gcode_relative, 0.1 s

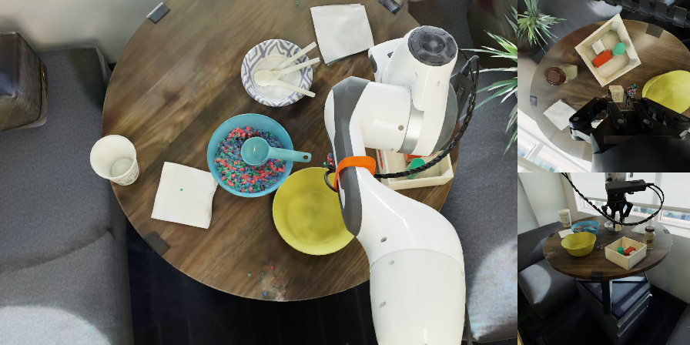R 659 -190 132, 1 1 -100, -84 54 0, 29. Camera 299 90 1255, 25 -3 -97, -11 -99 0

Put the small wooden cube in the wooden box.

G91 G1 X-2.3 Y-8.0 Z-3.7 A0.0 B0.0 C7.5 S0.0
